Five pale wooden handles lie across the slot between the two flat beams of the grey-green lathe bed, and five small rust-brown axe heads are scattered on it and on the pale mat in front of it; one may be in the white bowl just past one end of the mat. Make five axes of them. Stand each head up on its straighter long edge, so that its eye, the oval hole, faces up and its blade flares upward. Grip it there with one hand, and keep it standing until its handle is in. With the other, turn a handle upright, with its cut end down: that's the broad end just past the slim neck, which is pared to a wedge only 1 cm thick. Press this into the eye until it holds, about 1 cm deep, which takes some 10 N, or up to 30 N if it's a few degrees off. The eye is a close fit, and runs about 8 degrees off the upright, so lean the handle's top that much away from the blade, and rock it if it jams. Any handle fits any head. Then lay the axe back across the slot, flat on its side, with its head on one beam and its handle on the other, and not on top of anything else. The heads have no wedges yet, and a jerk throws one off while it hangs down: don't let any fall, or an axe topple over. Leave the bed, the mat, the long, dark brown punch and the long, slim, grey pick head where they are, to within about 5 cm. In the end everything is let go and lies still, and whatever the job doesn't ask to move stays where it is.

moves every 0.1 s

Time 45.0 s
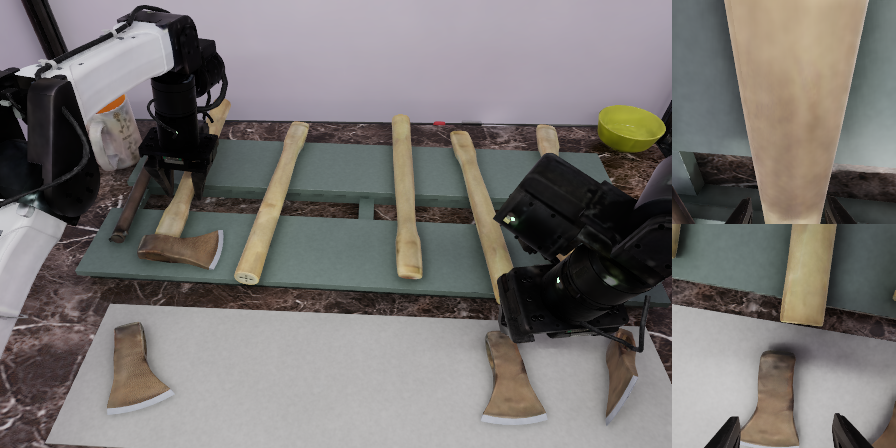C545 R557622329492594534599505512058 L443633398489599493599511492043

L494512476487501502500
L496510483491501502500
L499494496500501501500
L501477506509501500500
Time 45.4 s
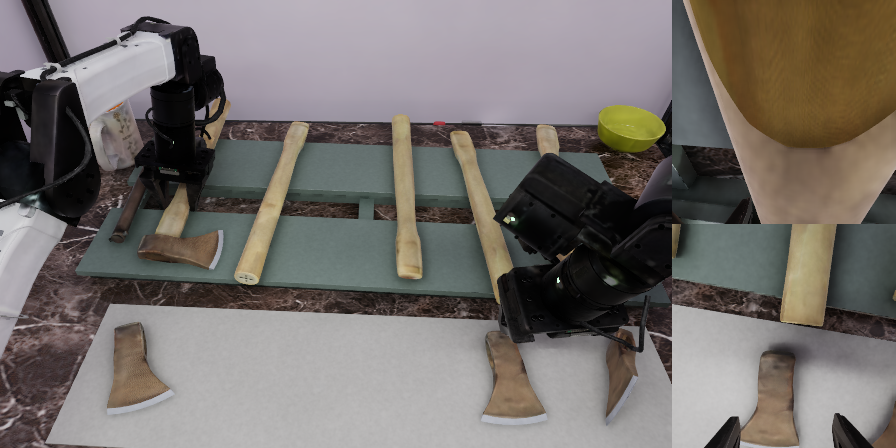C545 R557622329492594534599505512058 L441636393487598485599512491043

L505457516517501498500
L508440524524500497500
L525430527531500493500
L541428530537500490500
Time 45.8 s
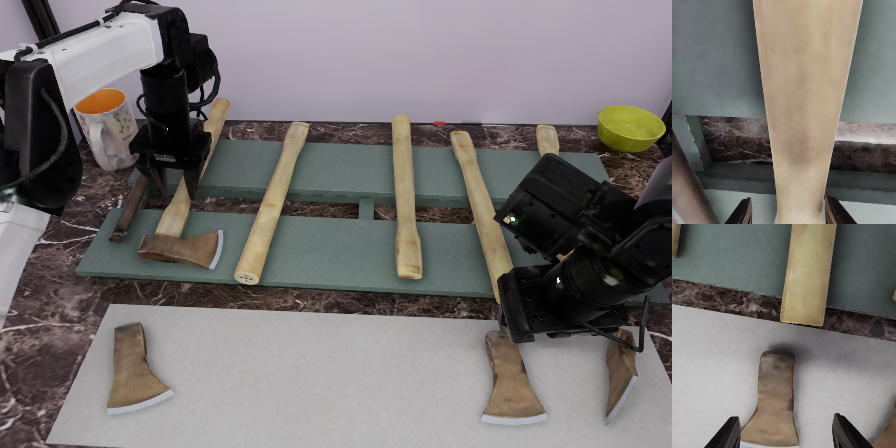C545 R557622329492594534599505512058 L443628395491599496599509492043

L557437519538500487500
L572446511539501484500
L578454501538502481500
L578455498539501478500
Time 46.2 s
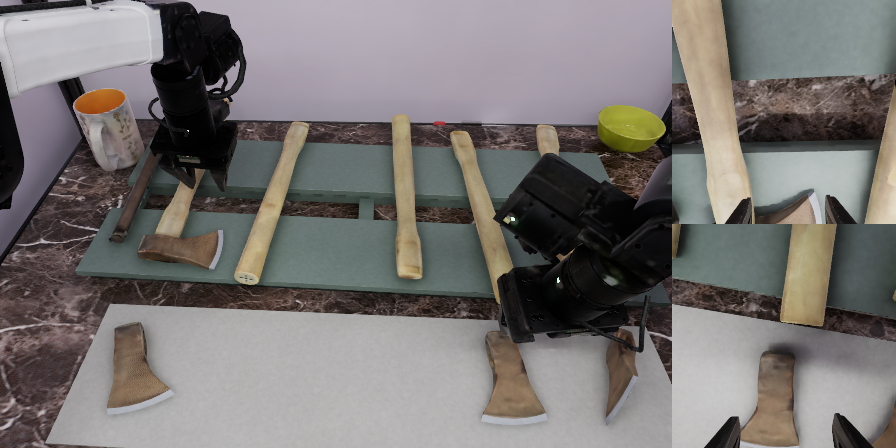C545 R557622329492594534599505512058 L459620388500599517599502487043

L572454496539501477500
L568454493537501476500
L555459493531501479500
L544465493524501483500
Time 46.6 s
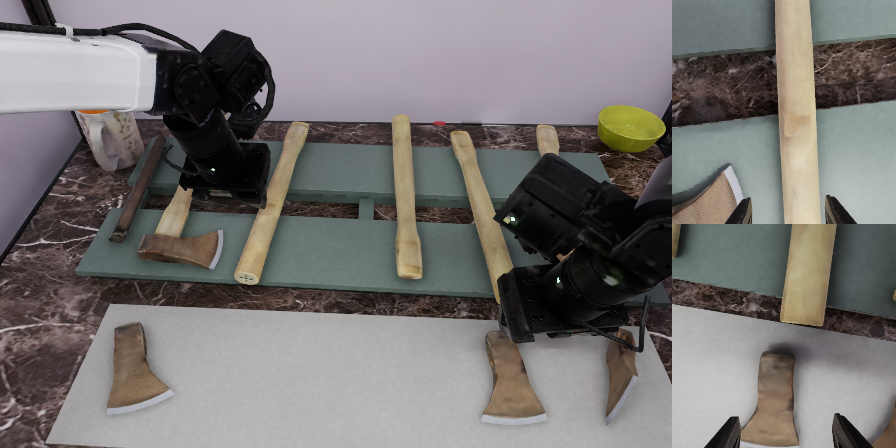C545 R557622329492594534599505512058 L475617376516592535598491480043

L530468504519499487500
L519470513516498490500
L513469518514497491500
L511469517513497492500
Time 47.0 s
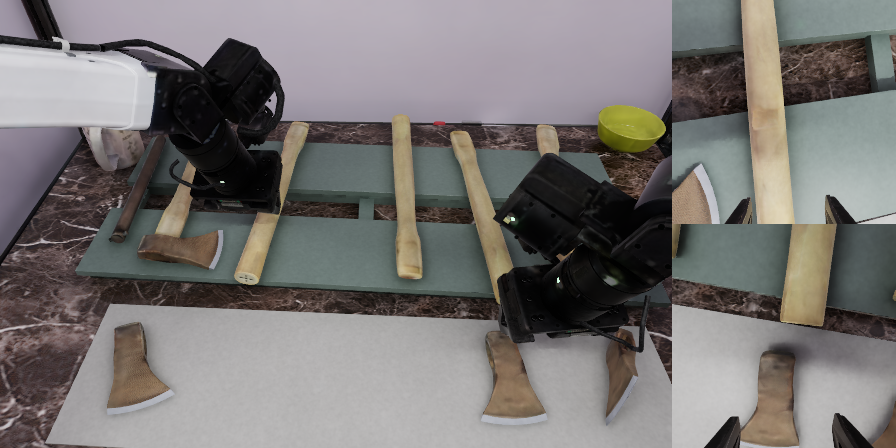C545 R557622329492594534599505512058 L478617374520590538597488478043

L510470515512497493500
L509471515512497493500
L509472514511497494500
L507478511509498495500
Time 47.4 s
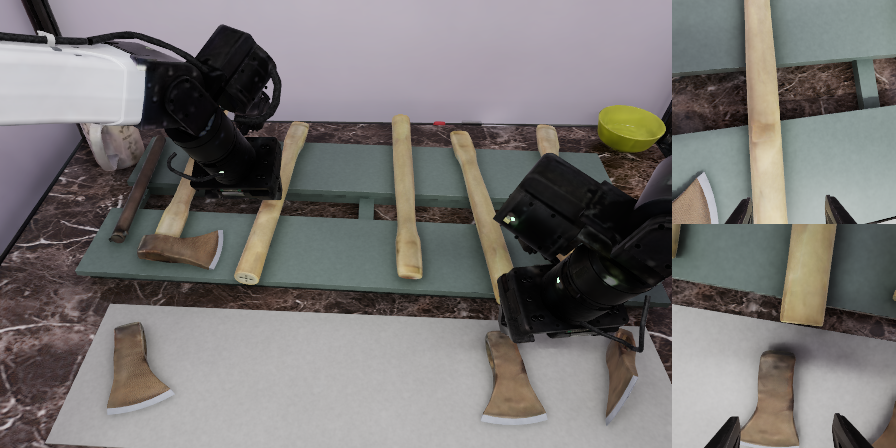C545 R557622329492594534599505512058 L479611376523586545597485480043

L505488507505499497500
L504496504
L503500502
L502501500
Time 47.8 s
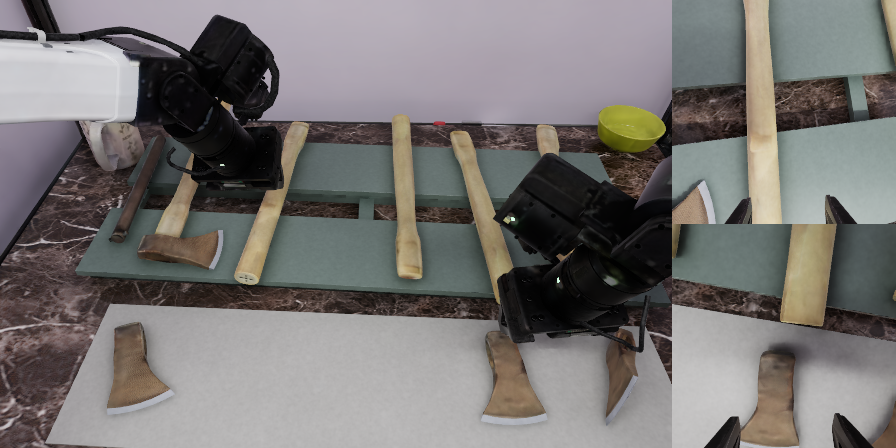C545 R557622329492594534599505512058 L480609378524584549597484480043

L502501500
hold
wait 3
L500503500
L500504499
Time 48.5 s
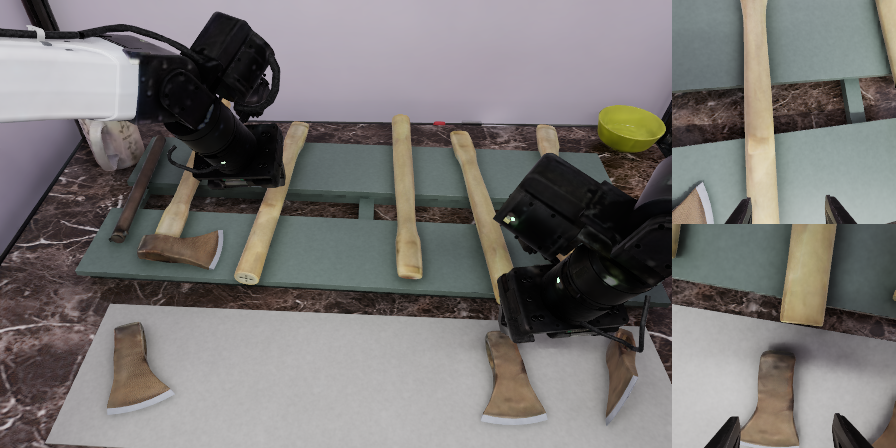C545 R557622329492594534599505512058 L480608378525584549597483480043

L499504499
L499504499
R495508501501502501500 L511497499506499495500
R490515502502504502500 L523490499512499489500
R488526501503505502500 L536485486518499483500
R486534500502505500500 L543477475523500478500
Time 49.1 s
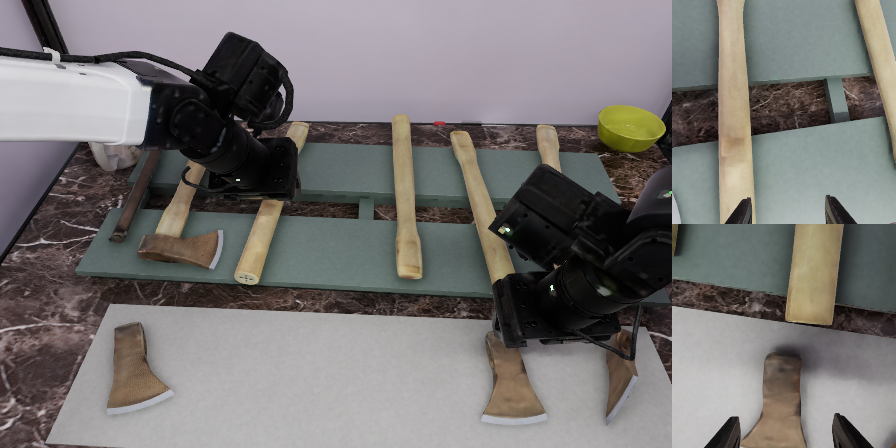C545 R555626328491593534599506509058 L487611374531579553595479477043

R489537502502503499500 L544469466525501475500
R491534506503502499500 L543463466525501473500
R497531507503501499500 L531473470519501478500
R500529507502501497500 L520486474513501484500
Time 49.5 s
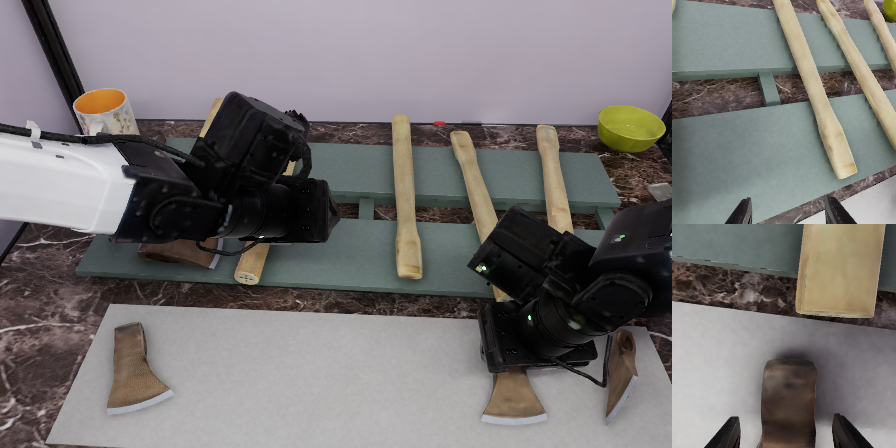C545 R554636328492594533600505508058 L500608359548562562588467465043

R501521506502501497500 L508490487508499490500
R500513506502501498500 L501490497506497493500
R500506506 L497486503505496494500
R501504505 L496488503504497495500
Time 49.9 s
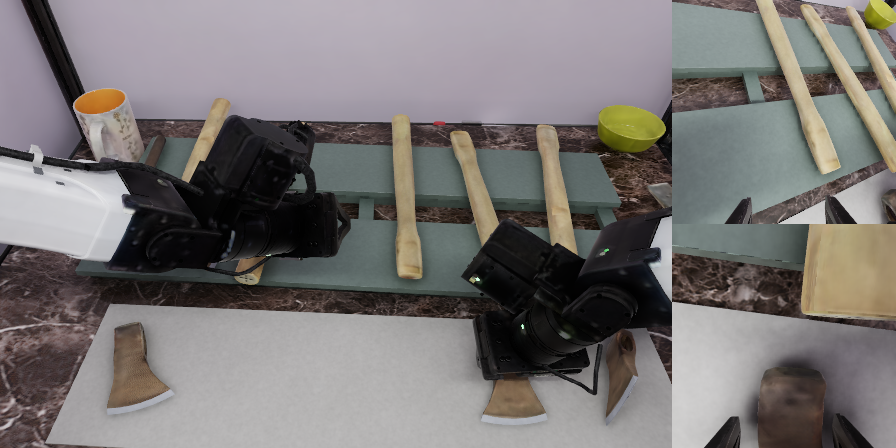C545 R554639328493594533600505508058 L502607357551558564586464464043

R502504504 L495490502503497496500
R502504504502501498500 L495491501503498496500
R503504503 L496493500502498497500
R502504502 L497495500
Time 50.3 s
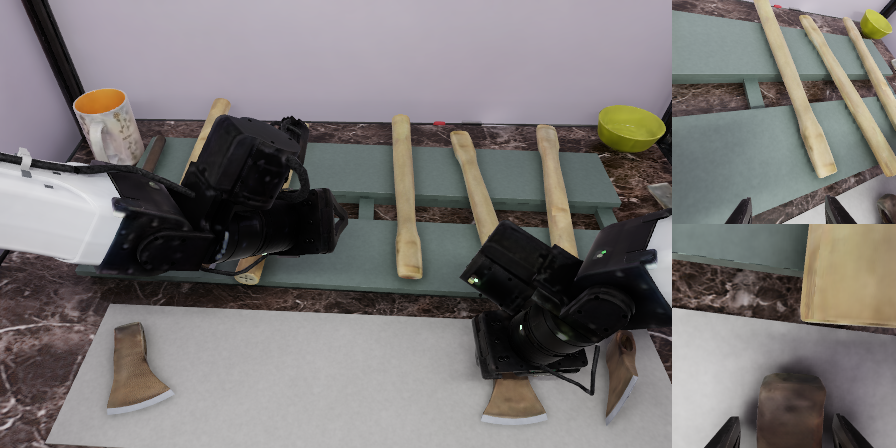C545 R554640329494594534600504508058 L501605357551555566586462465043

R502502501 L499498501
hold
L500503499
L500503499
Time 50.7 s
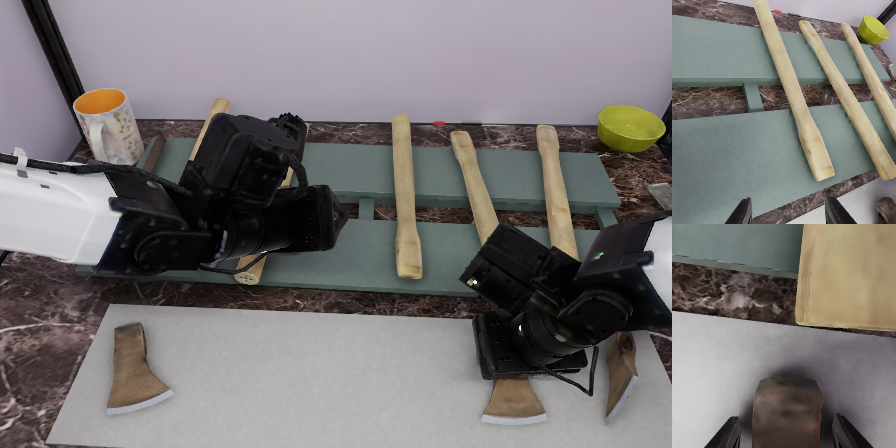C545 R554640329495594535600503507058 L501605357551554567585462465043

L500502499
L499502500
L500502500
L500502499
hold
L500502499
R500500500499499500460
R500500500500499500460
R499500500500499500460
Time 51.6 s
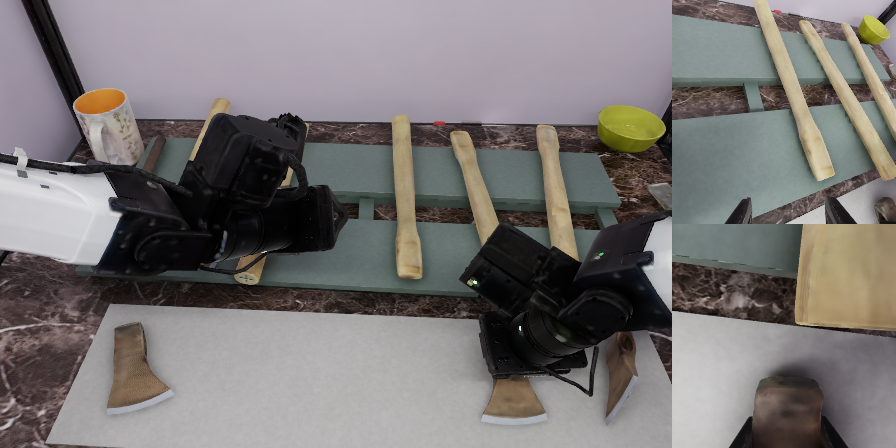C545 R554640329495594535600503507036 L501605357551554567585462465043

R500500499500499500464
R500500499500499500464
R500500500500500500464
R503487498499500498490 L506494494505500494500
R506474497498500497490 L512486489510500488500
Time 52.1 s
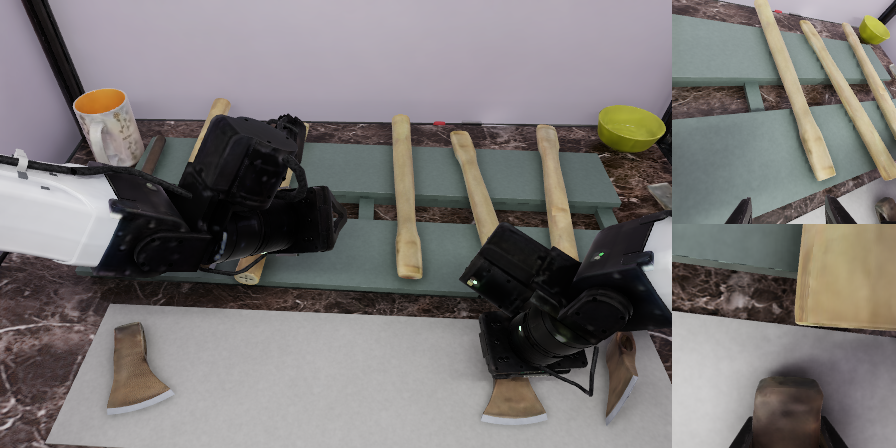C545 R555640329495594535600503507036 L501606356552553567585462465043

R501456500500501500490 L517482474515501481500
R494438506503501504490 L523473461518503475500
R478426517510506515490 L522466454519503471500
R468423525515510523490 L520463452519503469500
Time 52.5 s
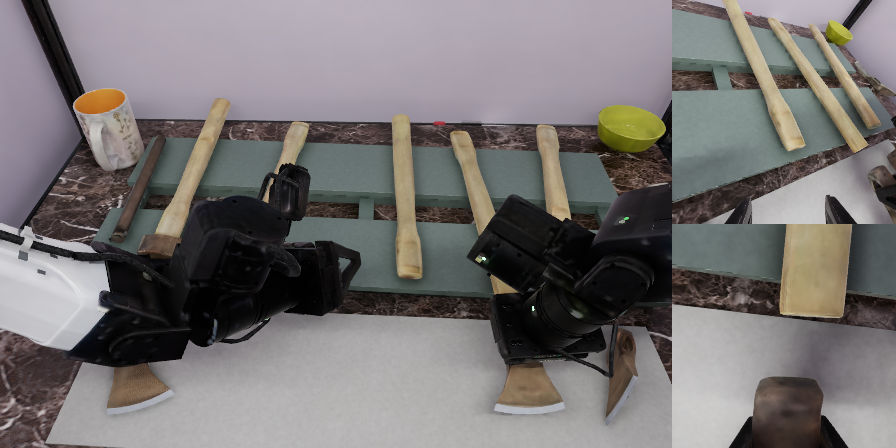C545 R555629329495594535600503506036 L506608341562539568577455455043

R467425529517515530490 L517464451517503469500
R469426533518518533490 L515466449515504471500
R469422537520521536490 L521465460514503473500
R467415542522522540490 L527465472512502476500
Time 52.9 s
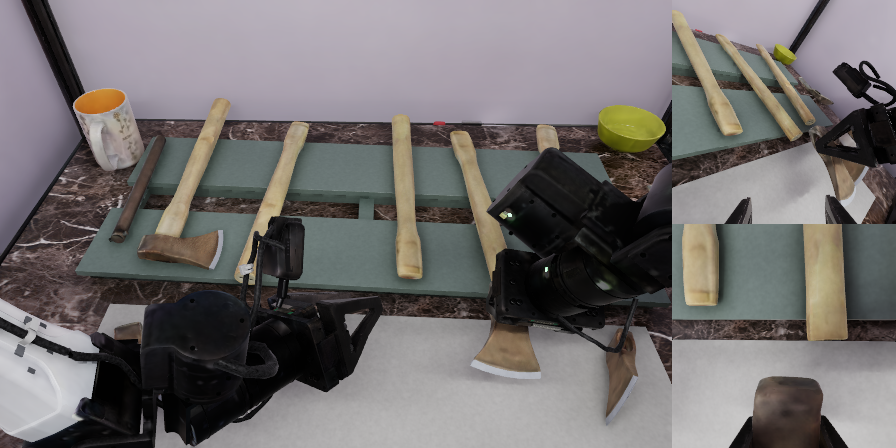C545 R550617333482587546597523494036 L512603323574516565561446443043

R468409545523524542490 L528466491510499480500
R469404546524524544490 L526466504508498483500
R470405545524525543490 L520469507506498487500
R471406543523525543490 L512479505504499492500
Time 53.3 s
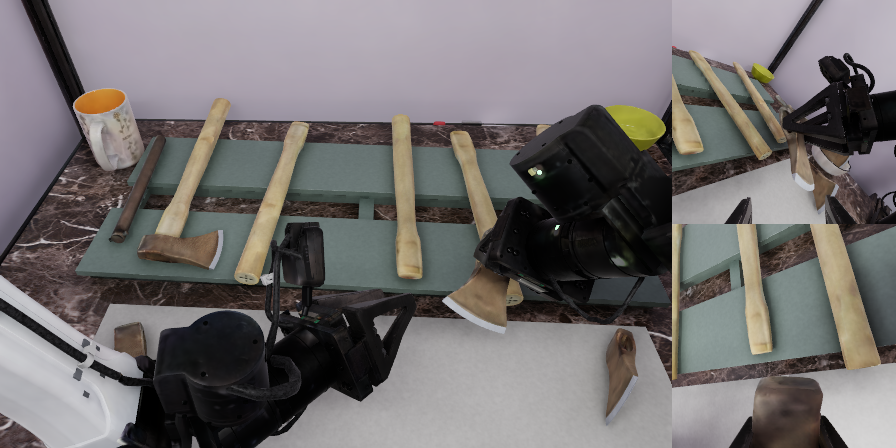C545 R546605341473574562586548481036 L518597321575502566554441440043

R466415531521522540490 L506489503503499496500
R459423519520519539490 L505493502503499498500
R456441503516512531490 L505494502503500498500
R453457490512505524490 L505494502
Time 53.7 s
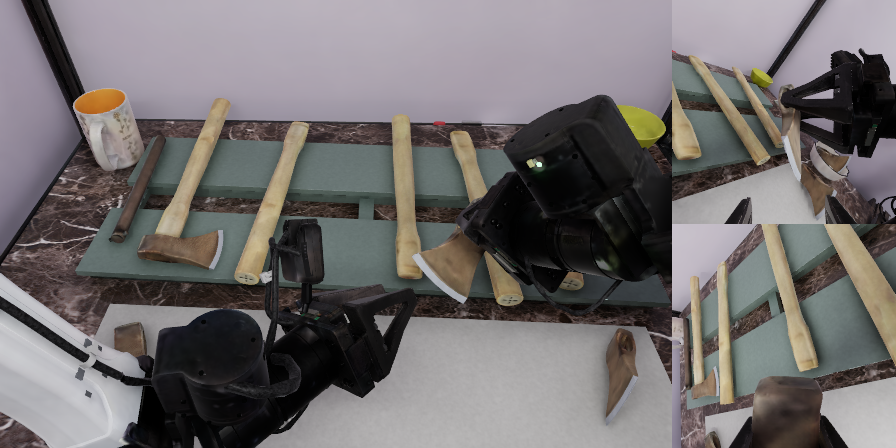C545 R538597342469562572573564476036 L518597322575501566554441440043

R465464495509503519490 L506494501
R476464504508504517490 L506495501
R485460512509506516490 L505495501
R487458514510506516490 L504496501
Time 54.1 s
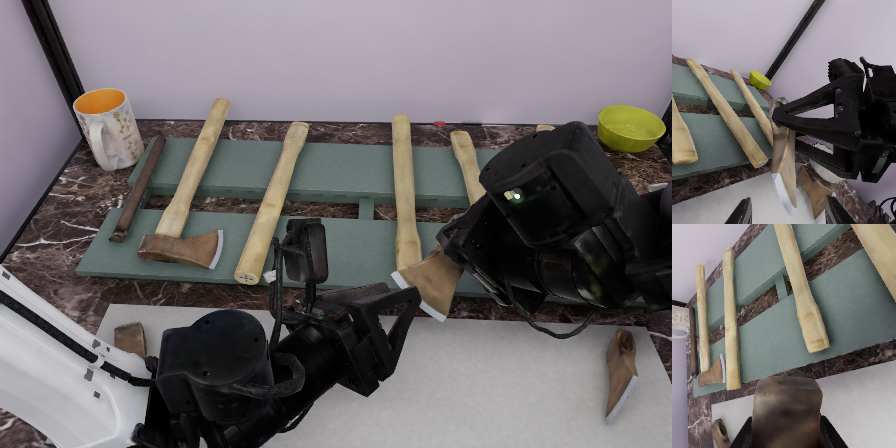C545 R534599339467561572572565477036 L519596322575499566554441439043

R486458514509505516490 L502496501
R486459514509505516490 L501498501
R487461512508504515490
R487464510507503513490
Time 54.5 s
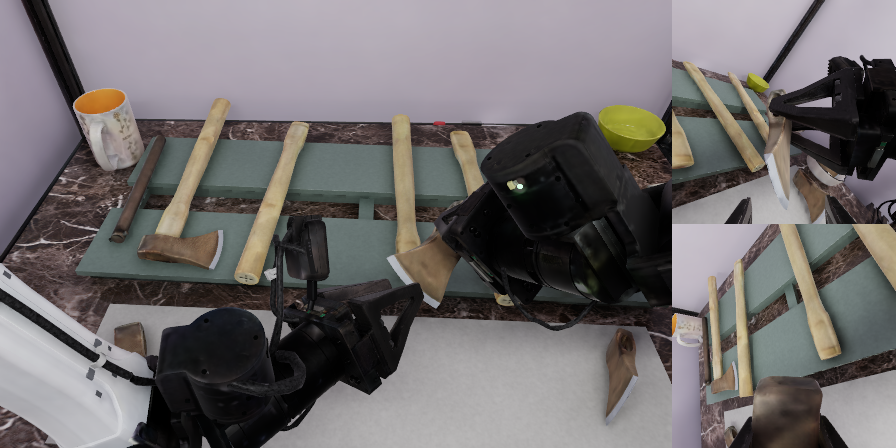C545 R533594341467557575567570477036 L519595322575498566553441439043

R490471507506501510490
R494481504504500507490
R497491501502500504490
R500497499
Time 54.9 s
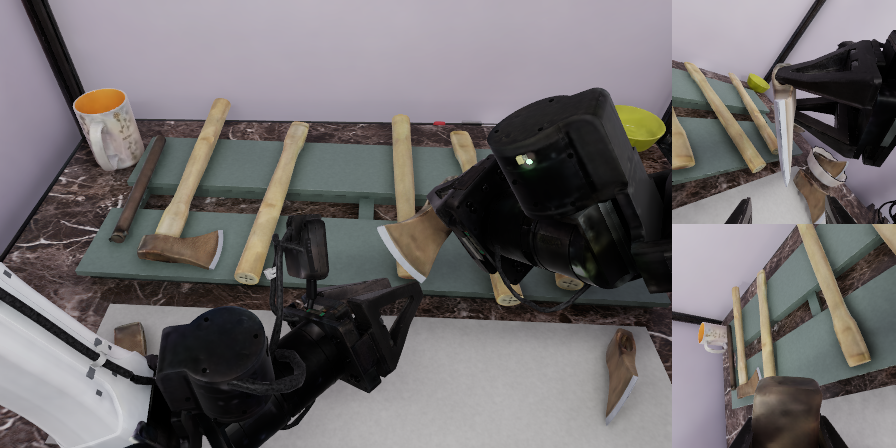C545 R530589343464550578562576480036 L519595322575498567553441439043

R501499498
hold
R501501499
R501503499
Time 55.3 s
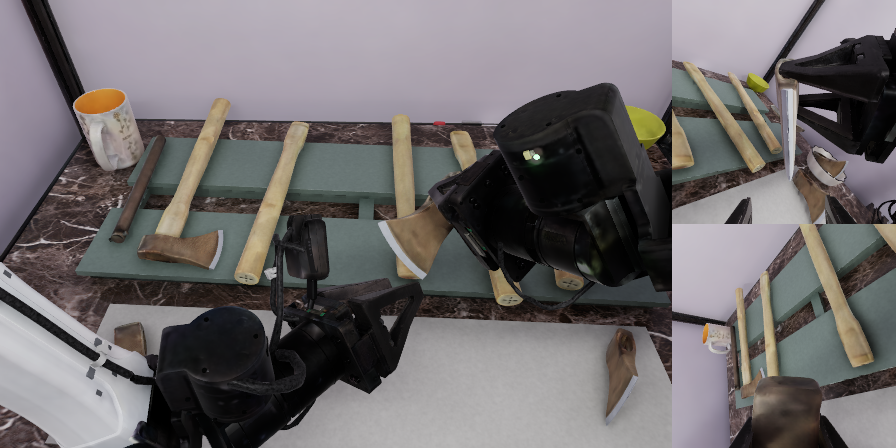C545 R531587343463549579561577480036 L519595322575498566553441439043

R500504499
R500504499
R500504499
R501504499
R500504499
R500504499 L504500505499500502500
R500504499 L509499511499501503500
R501504499 L513496517499501503500
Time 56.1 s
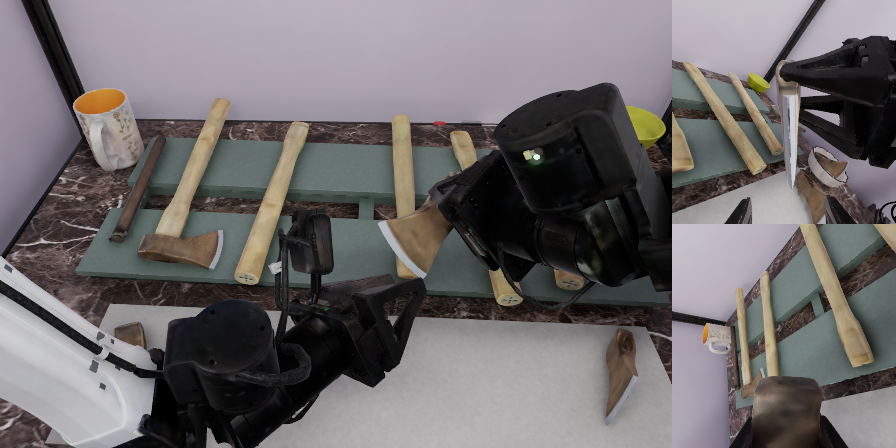C545 R531587343463549579561577480036 L521594324575499567553442439043

R501504499 L515493520
R501504499 L515494520
R500504499 L515496519498502502500
R501504499 L513494519499501501500
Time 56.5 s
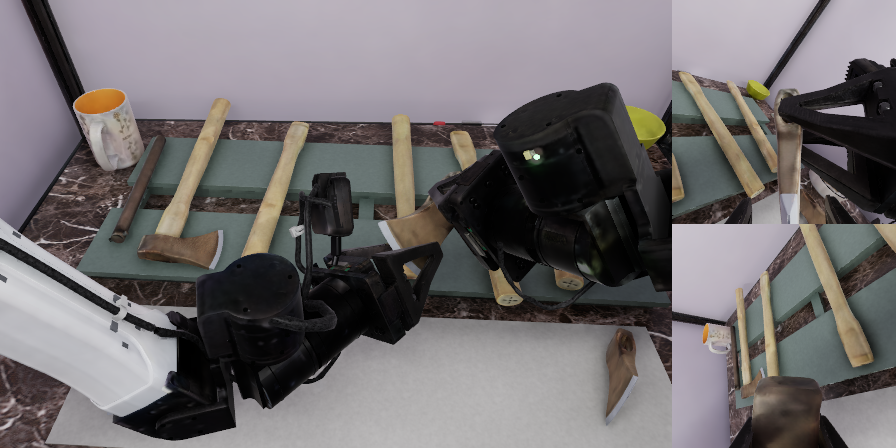C545 R531587343463549579561577480036 L525590332574498567554442439043

R501504499 L512492519499500500500
R501504499 L509495512
R501504500 L506498505
R500503500 L503502500
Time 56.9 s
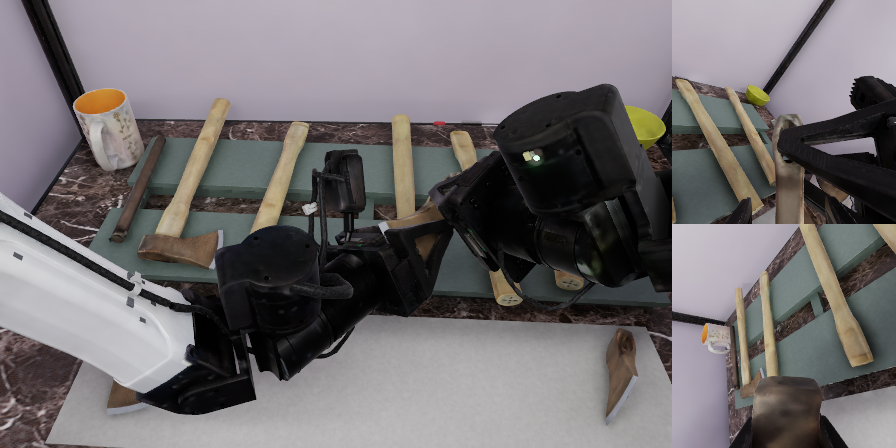C545 R531588343463550579561577480036 L527588336574498567554441439043

R500503499 L502503499
R500502499 L502502499
R500502500 L501501499
hold
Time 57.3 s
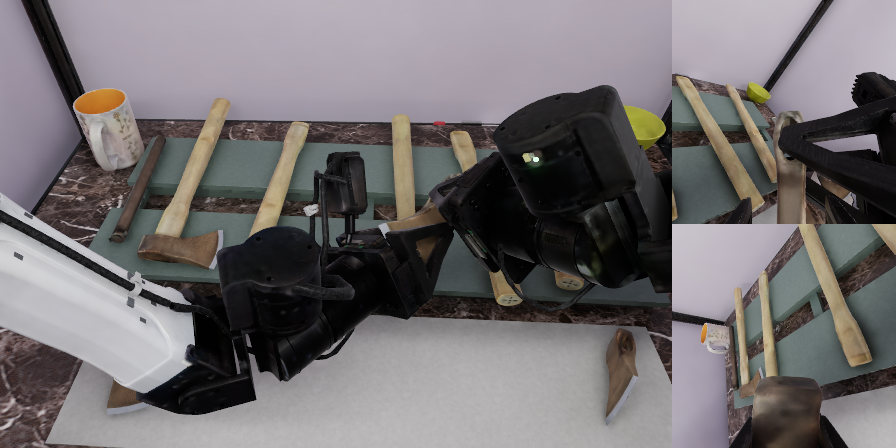C545 R531588343464550579561577480036 L528589336574499567554441440043

hold
hold
hold
hold
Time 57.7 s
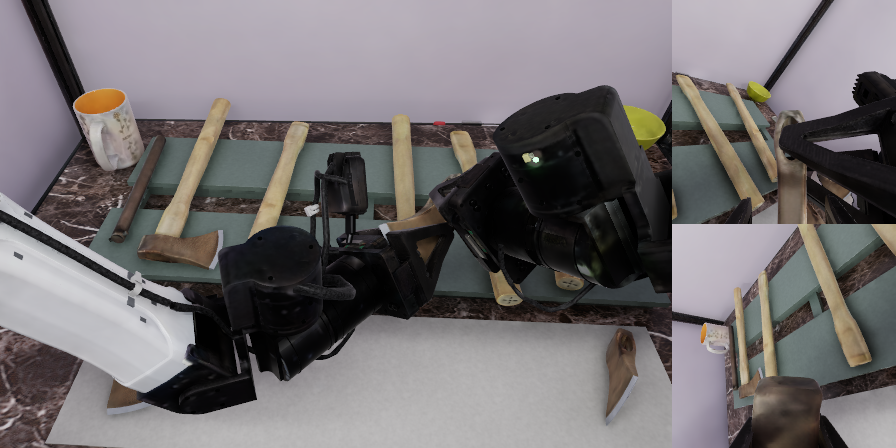C545 R531588343464550579561576480036 L528589336574499567554441440043

L500499499500500500460
L500499499500500500460
L500499499500500500474
L500500500500499500487
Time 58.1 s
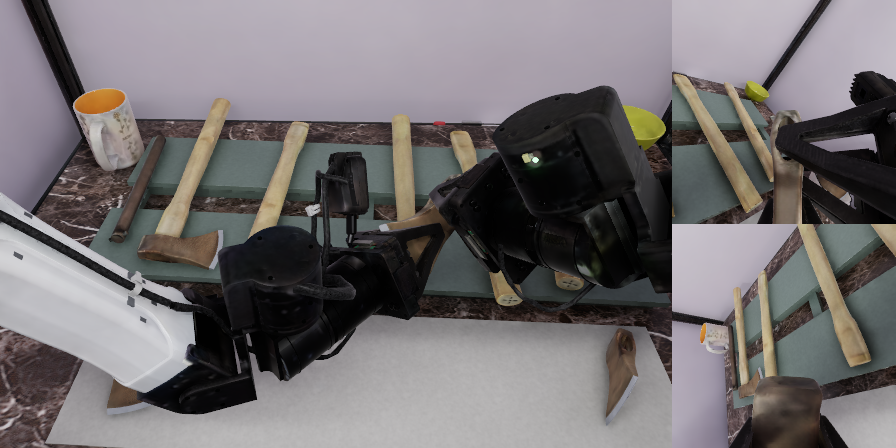C545 R531588343464550579561576480036 L528589335575499566553441439014

L499500501500499500487
L499500501500499500487
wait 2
R499501499500499500523 L500488500502500496490
R499500499500499500523 L500476500503500492490
R507499490499499497522 L499465500504500488490
R518501479497500492500 L498447499506500481490
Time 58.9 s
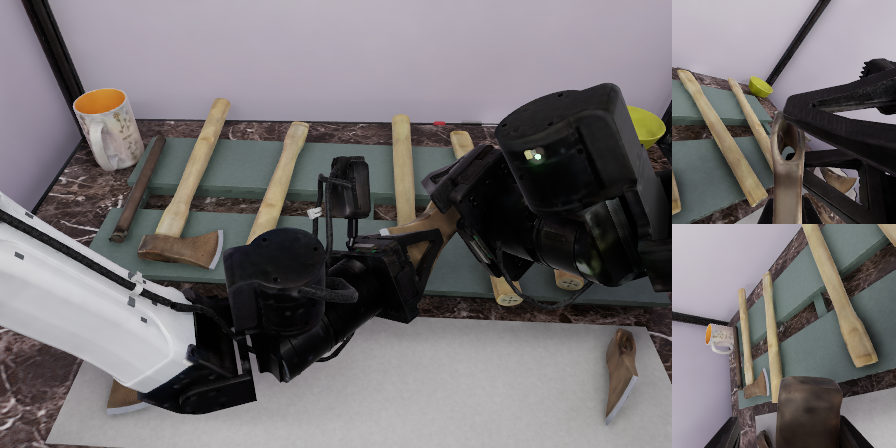C545 R530587343463549579560578481058 L528591335575502567555442440014

R530489483498498487491 L498447499506500481490
R540480490499497481491 L498447499506500481490
R542479522500497476493 L501452498509505485490
R540485548500496471500 L504456496512511490490
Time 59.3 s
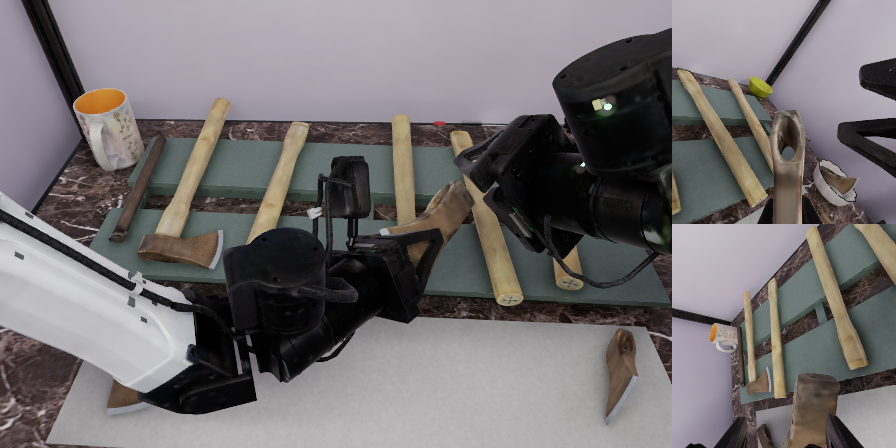C545 R538575343464548580564575483049 L528591335575502566554442439014

R531512567498495467500 L504464496516517496490
R519537570495492464500 L503472497519521501490
R511559566492489462500 L501480496521525505490
R510564563492488463500 L500487491522528508490
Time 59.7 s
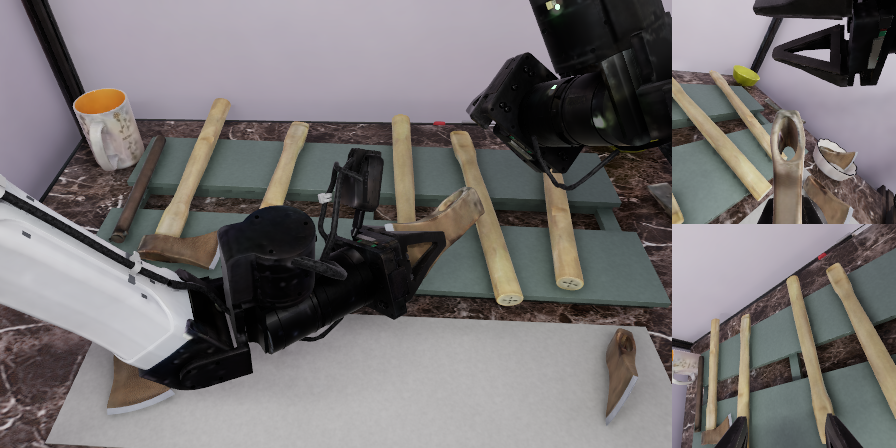C545 R545580368479557579581555482049 L529594337585506552549453426014

R514561560494487465500 L503489484522531508490
R516557559496486467500 L505488480523532507490
R516558558498485470500 L506487477524534506490
R515560557498485471500 L507488477524534505490
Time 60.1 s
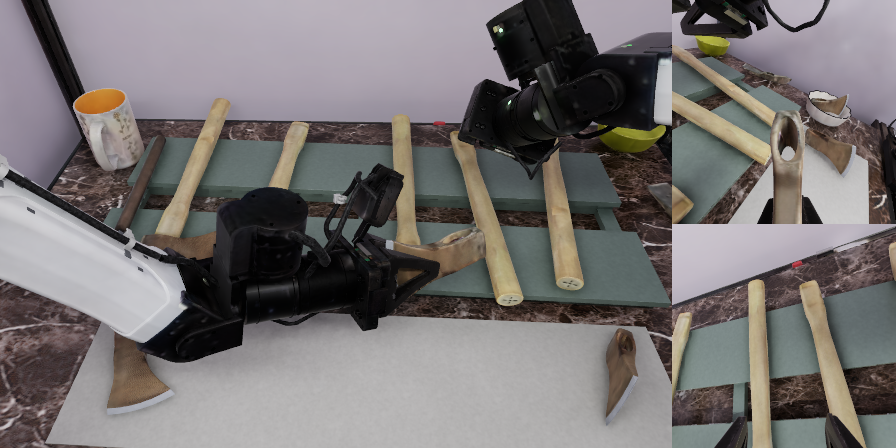C545 R551598388489565575595529488049 L529603334594519528533469411014

R515561551498486474500 L507491479524535504490
R515559548498487476500 L507493482524535503490
R514548537498489480500 L506497484523537502490
R514538529497491484500 L503501484522537502490
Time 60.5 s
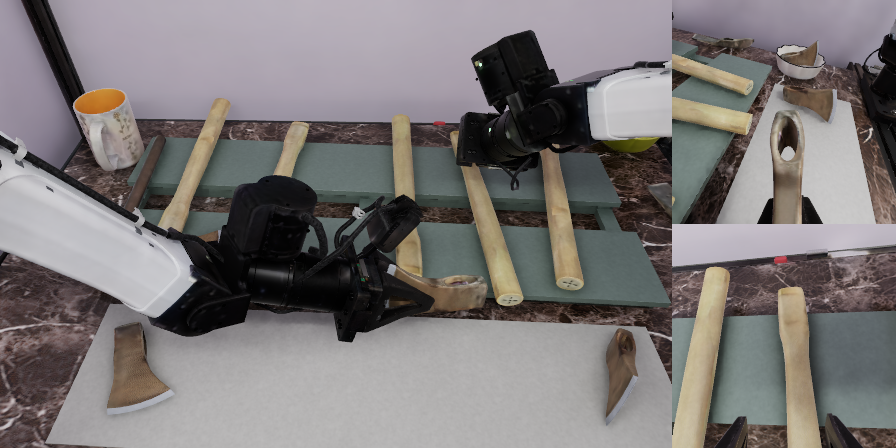C545 R557616402496568573600509496049 L529612330595531503508483402014

R509523516497494490500 L500504481520539500490
R506513506497496494500 L497506478518540499490
R503509500497498496500 L495505475516541497490
R503509498496498497500 L493505473514542495490
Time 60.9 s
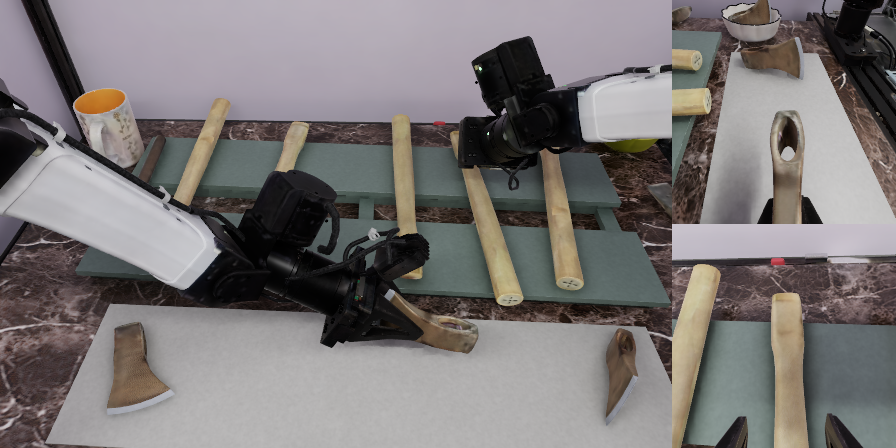C545 R558618405497568573600505499049 L527621326588542477479492403014

R503510497496499497500 L492502474512542491490
R503510497496499497500 L491501475509541489490
R504510497496499497500 L492498480506536487490
R504511496496499497500 L492495484504531485490
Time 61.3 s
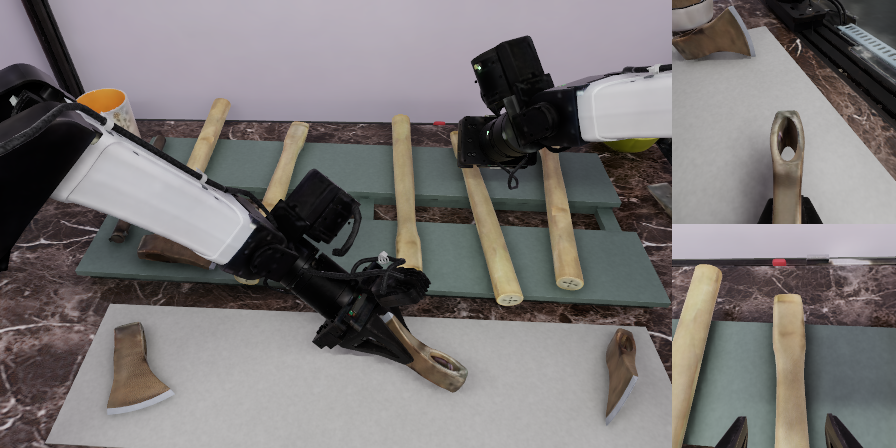C545 R558618406497568573600504500049 L525629323577546455450500413014

R504510496496500497500 L496495488501524484490
R503507497497500498500 L499495492500518484490
R502504498 L499504494498511489490
L498512495496507493490
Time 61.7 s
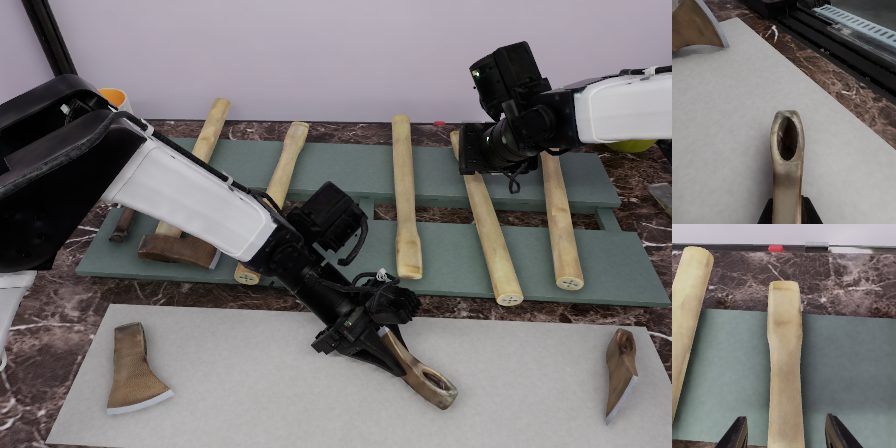C545 R559621405498571571600502501049 L524635322572545448440504420014

L496510495495504496490
L494513494496503499490
R499498500 L494513494497502501490
L493514493497501502490
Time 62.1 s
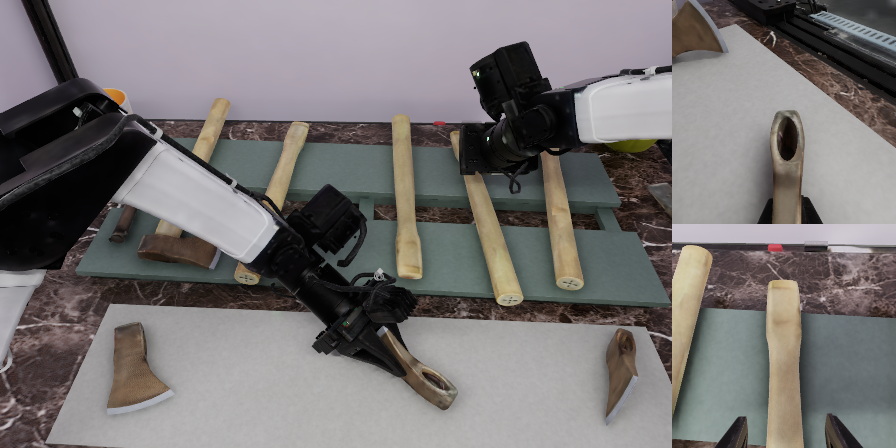C545 R559621404498571570600502501049 L524635322573542446439504421014

L493514494497501503490
R500498500 L493514493497501503490
L493513493497501503490
L493514493497501503490
L493514493497501503490
L493513494497501503490
L493513494497501503490
L493513494497501503490
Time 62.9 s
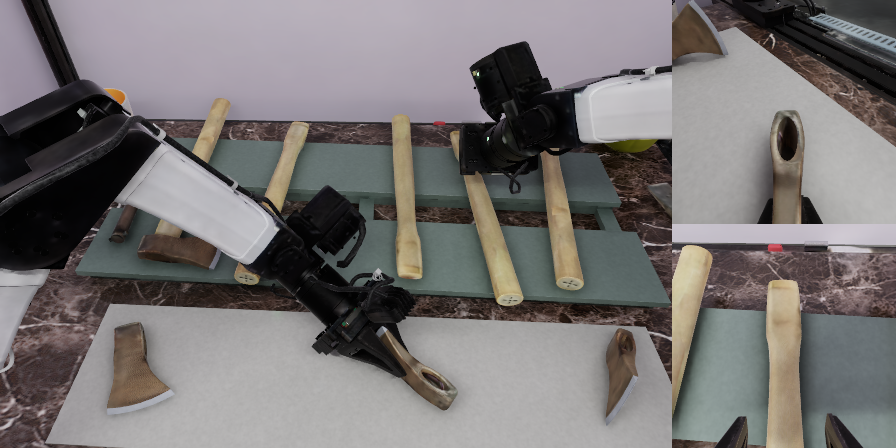C545 R559621404498571570600502501049 L524635322573540445438505422014

L493512494498500504490
L493511495498500505490
L493511496498499505490
L493511496498499505490
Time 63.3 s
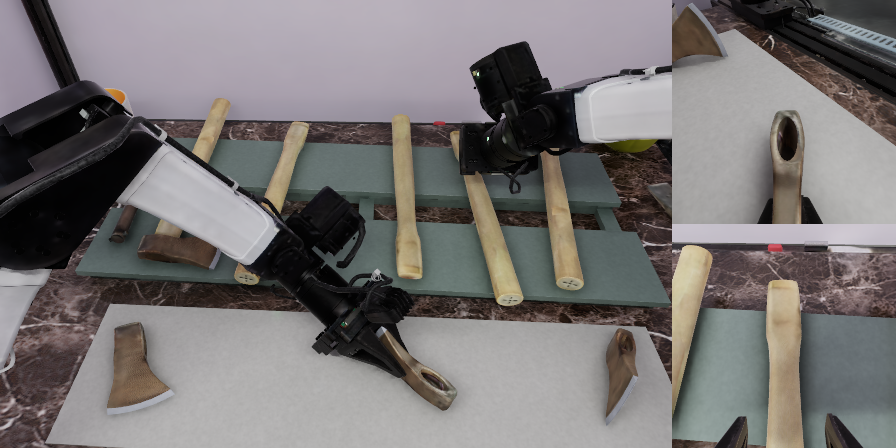C545 R559621404498571570600502501049 L524635322573540444438506422014

L493511496498499505490
L494510495497499505490
L494510495497499505490
L494510496497499505490
L493510496497499505490
L493510496497499505490
L494510496497499505490
L494510495497499505490
R498506506501500501500 L494508495498499504490
R497513511502499501500 L494507496499499503490
R497522515 L493507496499499504490
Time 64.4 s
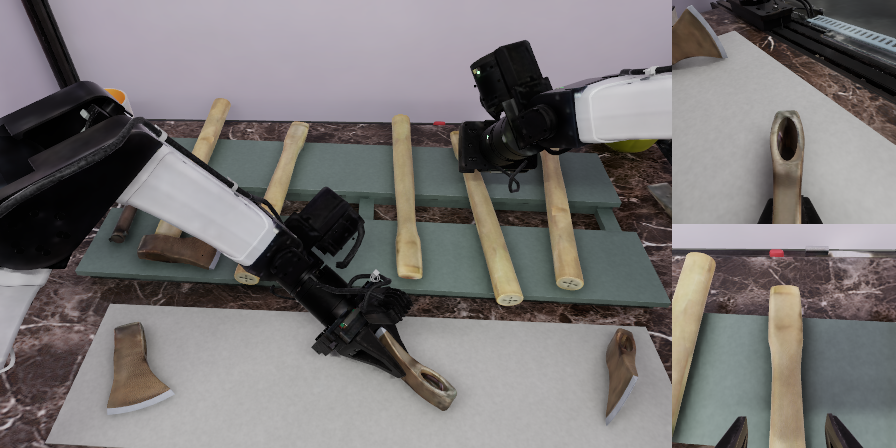C545 R558620406497569572600503501049 L524635322573539444437507422014

R498532517 L493507496498499504490
R500543516 L493507496498499505490
R501543514497499498500 L493507496498499505490
R500529512 L494507496498499505490
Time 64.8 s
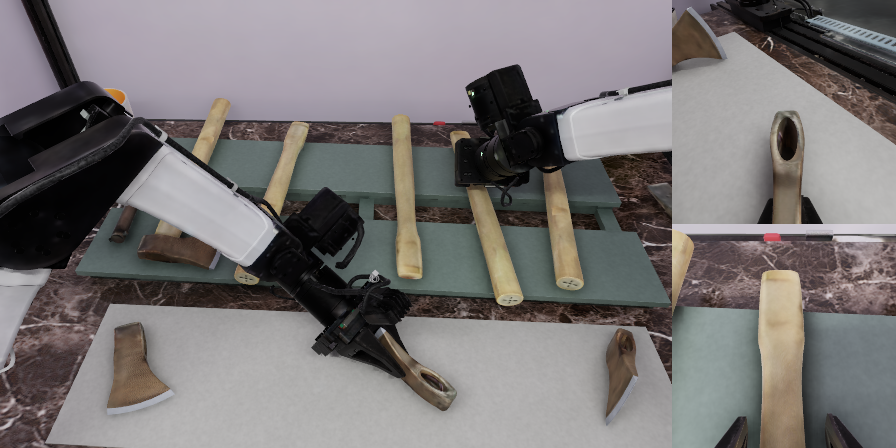C545 R559631409498571571600502500049 L524635322573539444437508423014

R498515509 L494507496498499505490
R497505508 L494507496498498505490
R496502507 L493507496498498505490
R497503506 L493507496498498505490
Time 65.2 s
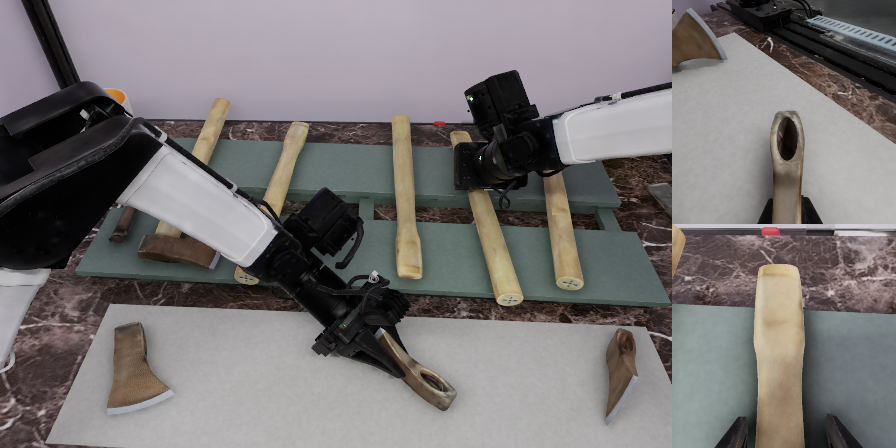C545 R559632410498570571600502500049 L524635322574539444437509423014

R497505505 L494507497497498506490
R498506504 L493507497497498506490
R499508502 L494507497497498506490
R501507500 L494507496497498506490
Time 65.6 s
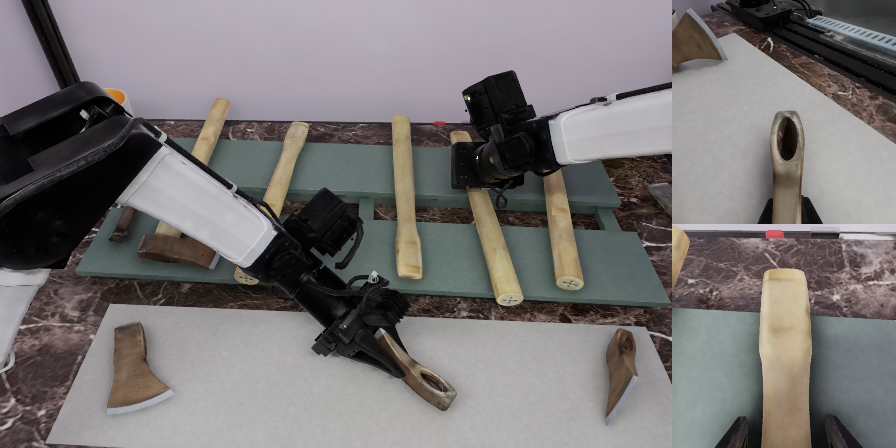C545 R559633411497570571600502501049 L524635322574539445437509423014

R501503500 L494507496497498506490
L494507497497498506490
L494507497497498506490
L494507497497498506490
L494507496497498506490
R500499499500500500460 L494507497497498506490
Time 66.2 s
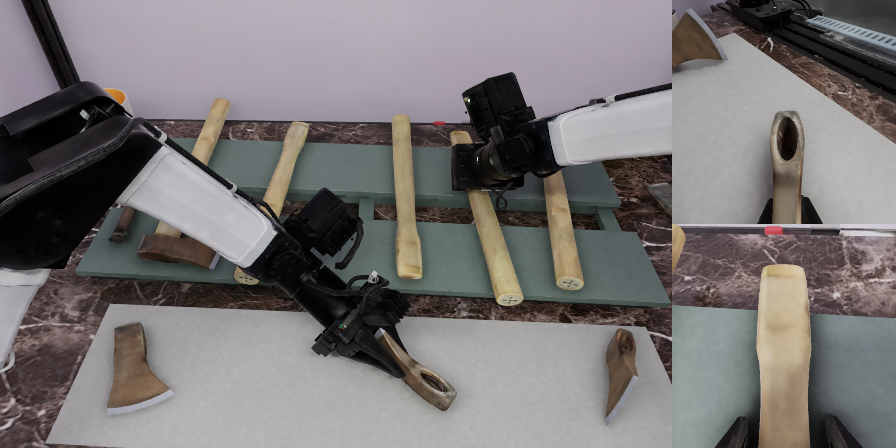C545 R559633411497570571600502501041 L524635322574539445437509423014

R500499499500500500460 L493507497497498506490
R500499499500500500467 L494507497497498506490
R500499499500500500472 L494507496497498506490
R500499499500500500472 L494507496497499506490
